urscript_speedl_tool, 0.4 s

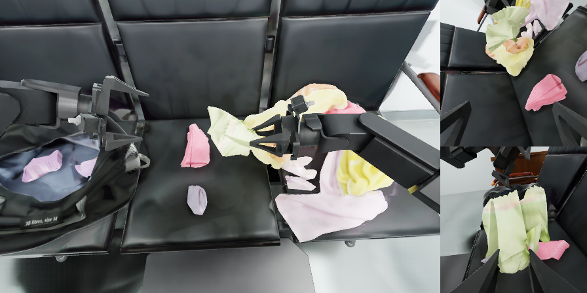R 79 385 254, -98 19 5, 6 9 99, 32. L -180 340 279, 84 49 22, -25 72 -65, 98. Base. Camera 647, 0 86 51, 100 0 0

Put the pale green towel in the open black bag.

speedl(in_tool([0.006, 0.011, 0.043, 0.18, 0.15, -0.18]), a=5) # right
rq_move(255) # right
speedl(in_tool([0.075, -0.051, 0.135, 0.21, 0.74, 0.45]), a=5) # left
rq_move(0) # left
set_base([0.000, 0.000, 0.003])
